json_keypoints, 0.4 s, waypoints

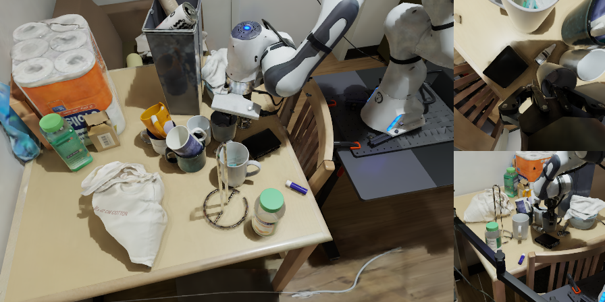R 543 -17 76, 5 -6 -100, 90 -44 7, 31. Camera 692 619 802, -11 -58 -81, -98 19 -1
{"arm": {"points": [537.6, -10.0, 195.7, 520.1, -6.1, 74.3, 566.2, -28.5, 77.8]}}

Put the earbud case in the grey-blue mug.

{"arm": {"points": [538.4, -13.3, 196.1, 523.7, -6.4, 74.7, 567.4, -27.8, 78.0]}}
